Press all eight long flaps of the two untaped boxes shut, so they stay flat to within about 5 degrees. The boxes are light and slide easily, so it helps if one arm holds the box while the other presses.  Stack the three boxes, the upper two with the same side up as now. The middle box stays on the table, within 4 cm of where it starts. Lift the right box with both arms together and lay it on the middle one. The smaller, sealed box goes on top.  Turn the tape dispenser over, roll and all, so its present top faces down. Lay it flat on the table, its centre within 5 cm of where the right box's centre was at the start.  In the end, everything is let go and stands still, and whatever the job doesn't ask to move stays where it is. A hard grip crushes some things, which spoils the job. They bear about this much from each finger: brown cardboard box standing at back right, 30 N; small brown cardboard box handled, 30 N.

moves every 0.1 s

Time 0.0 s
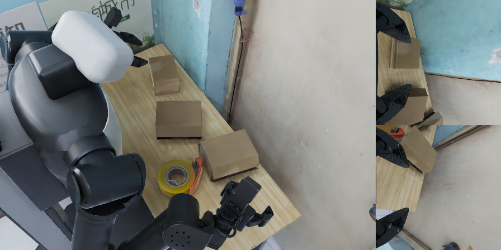C556 R554752360552561560574503433093e449739306 L466748500578558523527501404092e370738431

R500500504499497500468 L506500494501504501468
R499500507498494500468 L512501488501508502468
R498500516496488500472 L527502473503517504472
R498501522494483500486 L538503463505524505486
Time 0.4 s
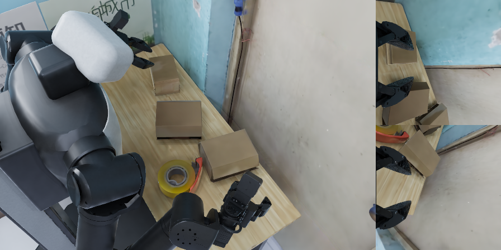C556 R554752362547563562580501440063e453738302 L471748495578560515516504401063e369737436

R498501525493480500500 L544503455505528506500
R498501526493480500500 L545505454505529507500
R499504526493480500500 L545507454506529507500
R498507526493480500500e542484484 L544509456506529507500
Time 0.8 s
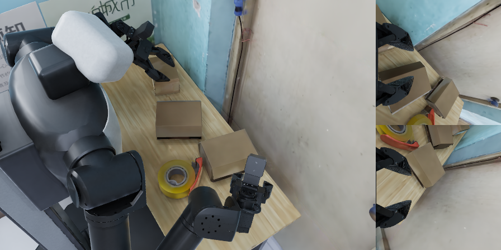C556 R553753374526570567595496468061e471733294 L492750474572568486470511405060e376732460

R498511524493480500500e540483488 L543513456505529507500
R499514523493481499500 L542517458506528506500
R498519523493481500500 L541521458506527506500
R496521523493481501500 L540524458505526507500
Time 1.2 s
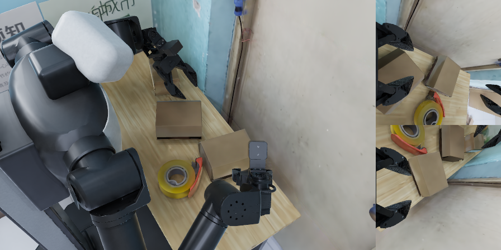C556 R552759384508576565600493496061e486727291 L509757457556575465435514425060e394726475

R497524522493482501500 L540527460506526507500
R497525522493482500500 L540528459506526506500
R497526521493482500500 L538528460505525506500
R498525520493483500500 L537527462505524506500
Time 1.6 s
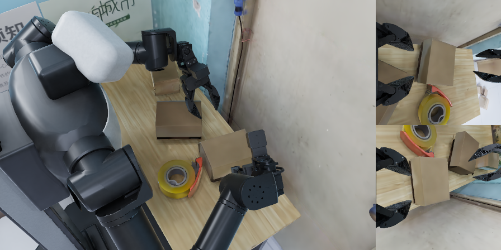C556 R551767392493581558598494520061e497724295 L522767442537581455414512451060e415723477

R500518514495488500500 L527520474504517505500
R500512509497492500500 L518513483502511504500
R500506504498496500500 L509507494501505502500
R499503502 L503502498
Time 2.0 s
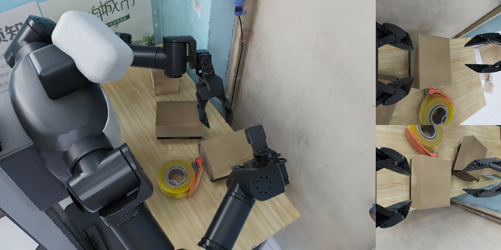C556 R551773396486584553594495533061e503722300 L530773434524584452406509468060e430720474

R500500501
hold
hold
R499502499
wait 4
R500506500504500501500 L500506500
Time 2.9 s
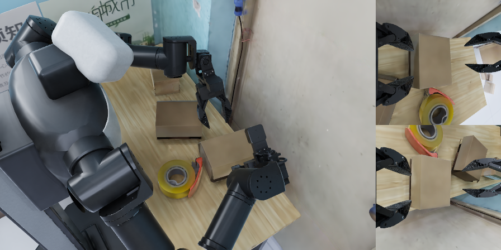C556 R551773396486583553594495533061e502723300 L530773434524585453406509468060e430720473

R500512501507500502500 L500512500
R500523501511500504500 L500525499
R500530504516500505500 L500534497500499501500
R498531506510501505500 L499532494
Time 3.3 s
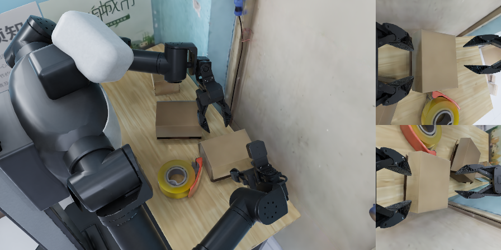C556 R550782398481573566594494534061e497726300 L531782434525585453406510467060e430722471

R497525510504502503500 L501525491
R496513517 L503516488
R496509515 L503511487
R497503513 L504505486
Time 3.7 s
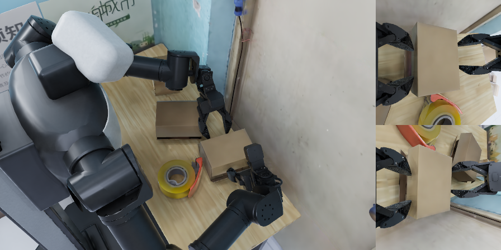C556 R548788403480571568594495533061e496729304 L532788431524585453406509467060e431724468

R497500512 L504502486
R498499509 L503501489
R497497509 L503500487
R496496508 L502498487
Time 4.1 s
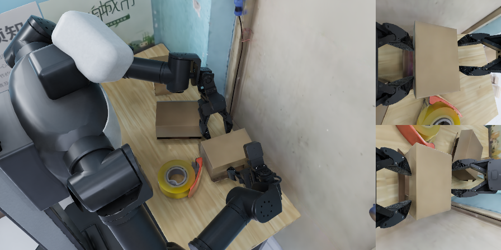C556 R549789404481572567595495532061e496730305 L533789430525586455406509466060e432724467

R495495508 L501497487
R495480506 L502481486
R496465505 L502466485
R493455510503500499500 L500456491498504498500e503489512
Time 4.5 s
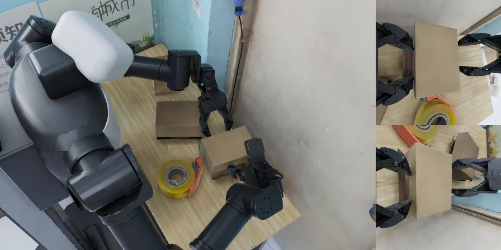C556 R549784404481572566595495532061e496729304 L532784430524586455407508465060e432723468

R486454514 L494456497498505498500e499488516
R476455522503501500500 L485458505499506499500
R472456526503503500500 L480459510498506499500
R466463531504503499500 L475467516498507499500
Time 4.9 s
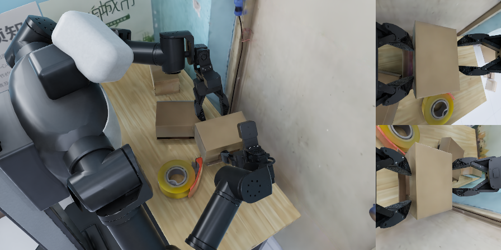C556 R541767410486572568597495525061e495730304 L526766437522586454405509471060e428717477

R463471533504503499500 L472475518499508500500
R458480534505504500500 L469483520500509500500
R457484535505505499500 L468488521500509500500
R454489536505505500500 L465495522499509501500
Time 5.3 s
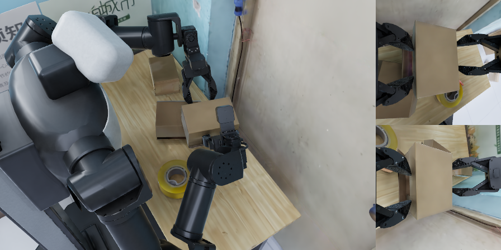C556 R527762421493570571599494516061e489735309 L514760449518587454402509481060e418713485

R453491537506504500500 L463498523499509501500
R452492537506504500500 L463500523499509501500
R453492536506505500500 L463500523499509501500
R455491535506505500500 L464501522499509501500
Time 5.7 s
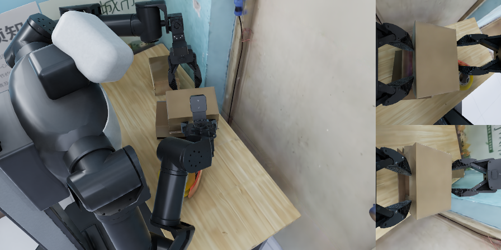C556 R512761432499566575600494507061e479740317 L502759461513588454401510490060e407708491

R457491534506505501500 L465501521499508501500e475483512
R468492526505503500500 L474502513499506501500e482485509
R478492518504501500500 L483502505499505501500
R490493510 L492502496498503500500
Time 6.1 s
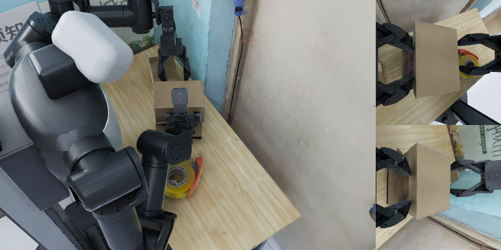C556 R499761441503563577600495501061e469743323 L492759471509589455400509497060e400703494

R496492506 L497501492498502500500
R499493504 L499501490498502500500
R499493504 L499500490498502500500
R499493504 L500500490498502500500
R499494504 L500500490498502500500
R499494504 L499500490498502500500
R499494504 L500500490498502500500
R499494504 L500500490498502500500
R499494504 L500500490498502500500
R499494504 L500500490498502500500
R499493504 L500500490498502500500
R499493504 L500500490498502500500
R499495504 L500502489498502500500
R499497504 L500504489498502500500
R499502503502501499500 L501509489498503500500
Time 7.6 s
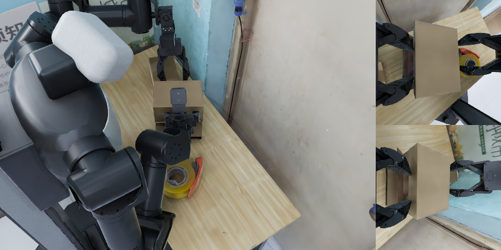C556 R499762442503563578600495500061e468743323 L491760471509589455400509498060e399703495

R499506502 L501513488497504500500
R499507501501502500500 L501513487497504500500
R499506501 L501512487498503500500e505500500
R500501497e504498489 L500508497e502496502
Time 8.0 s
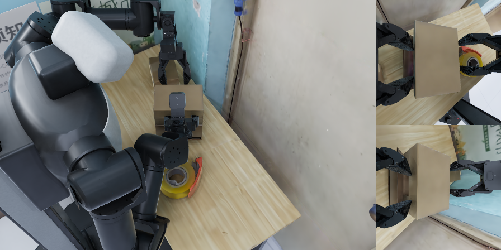C556 R498766441505563577600495498061e465743320 L492765471508589454400509501060e400703494

R500496493502498500500e509497485 L498502507497500500500
R507498486503496492500 L508503517499498494500
R513502482504497485500 L518504526502497487500
R516511477505499479500 L527508525503497480500
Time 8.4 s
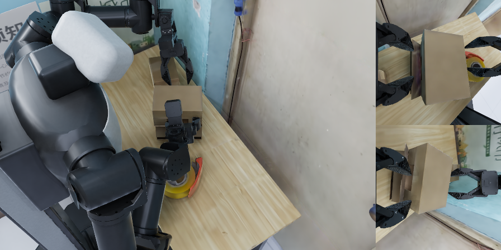C556 R501764437511556582598479502061e466740309 L498766477521587455403523500060e400703494

R518513478508499474500 L534512524504498475500
R510522489503499484500 L521516507502499485500
R504526502499500495500 L507518491500499495500
R502509521 L503510476
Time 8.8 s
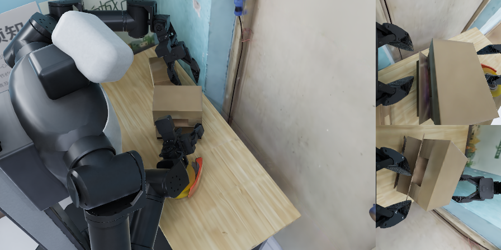C556 R505771435520549585592460501061e464737299 L505771479538583458409541499060e397705493

R500502528 L500504469
R500497523 L500500474
R500498514 L499501482
R501500507 L499501490
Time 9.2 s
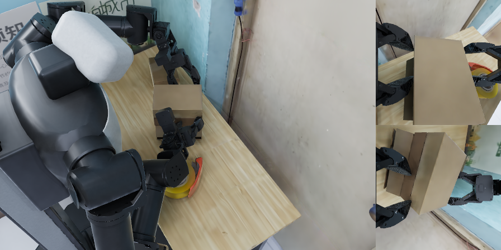C556 R505772442521549584592460501061e465740306 L505772472538583459409541499060e396706492

R500498506 L499501490
R499498501 L499501493
R499498497 L499501496
R499505487499500500500 L499508507
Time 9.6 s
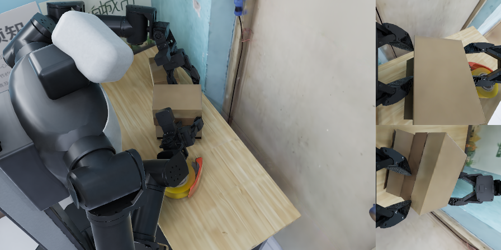C556 R505772442520550584592460501061e465740306 L505772472538583458409541499060e396706493

R501512479498501500500 L500515520
R503527475494503499500 L501528526
R503538476491505499500 L502538523
R500544484493504500500 L500545513e518519488
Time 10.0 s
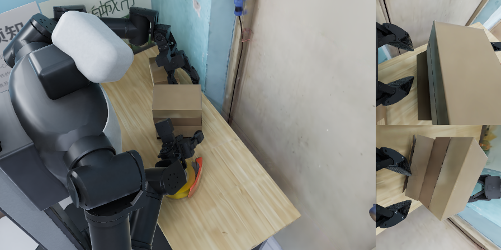C556 R506784433525556579591459501061e463738302 L505784481537583458409541500060e401709491

R498545492496502501500 L500545507e518519486
R499531506 L501530490
R500516518 L501516480
R501502527 L501506472
